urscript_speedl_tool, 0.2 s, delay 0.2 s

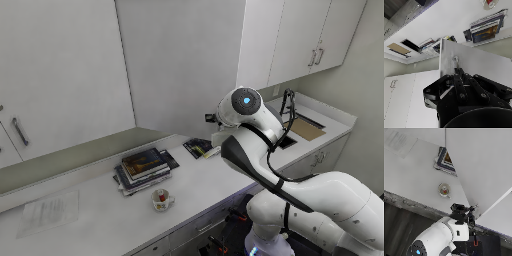R 108 450 719, -5 64 76, -100 0 -6, 9. Camera 1056, 0 56 83, 100 0 0

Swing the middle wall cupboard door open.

speedl(in_tool([0.084, 0.083, -0.092, 0.10, -0.01, 0.10]), a=5)
rq_move(255)
